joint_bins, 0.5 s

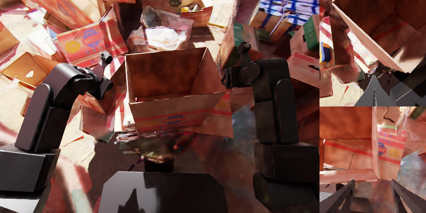R joints -17 13 1 -100 -16 4 85, 589 -243 658, 52 8 -85, 15 -99 0, 59. L joints 12 -23 -7 104 30 -23 -78, 546 214 655, 51 -26 -82, -57 -82 -9, 0. Torso joints 176. Base. Camera 218 24 1073, 51 1 -86, 2 -100 1

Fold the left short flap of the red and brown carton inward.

128 128 128 128 128 128 128 152 128 128 128 128 128 128 128 0 128 147 126 128
